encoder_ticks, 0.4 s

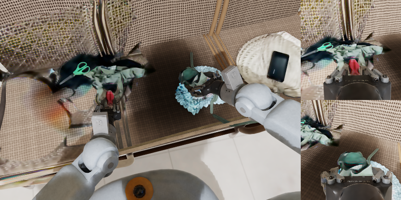R joints -56 22 -8 103 63 -23 4, 517 -294 64, 67 29 -68, 39 -92 -1, 86. L joints 50 -62 24 -108 -53 26 -50, 519 26 64, 81 -18 -56, -21 -98 0, 31. Camera 79 -11 994, 39 -10 -91, -25 -97 0
1412,2303,1959,3215,2769,1785,2096,86,2618,1345,2321,823,1440,2344,1484,31

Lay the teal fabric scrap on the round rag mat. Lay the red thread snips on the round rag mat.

1464,2300,1922,3064,2662,1849,1878,46,2559,1339,2392,841,1442,2356,1543,0
